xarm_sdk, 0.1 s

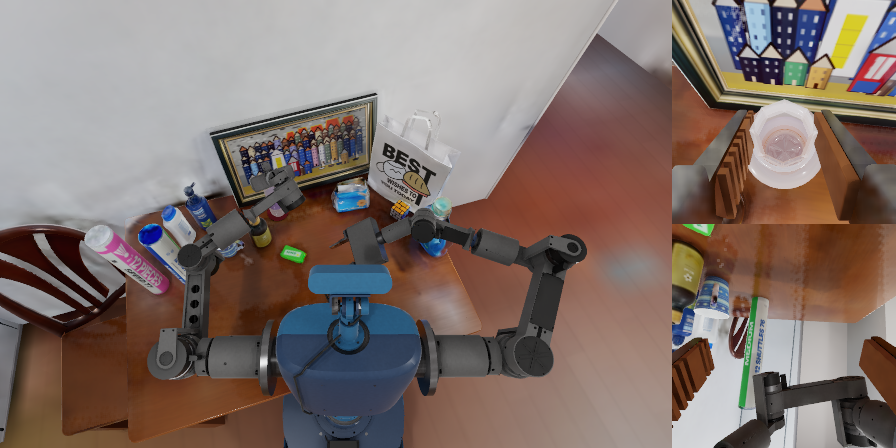R 304 24 231, -15 81 -56, -97 -23 -8, 68. L 612 261 223, 58 27 -77, 42 -91 0, 27. Camera -141 26 1219, 50 0 -87, 0 -100 0
right.set_servo_cartesian([303.6, 24.1, 231.2, -171.5, 55.4, -69.6])
right.set_gripper_position(850)
left.set_servo_cartesian([612.0, 261.2, 223.5, 179.8, -39.6, 25.2])
left.set_gripper_position(337)

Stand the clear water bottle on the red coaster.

right.set_servo_cartesian([303.6, 24.2, 231.2, -171.5, 55.4, -69.6])
left.set_servo_cartesian([612.0, 261.1, 220.7, 179.7, -39.4, 25.4])
left.set_gripper_position(7)
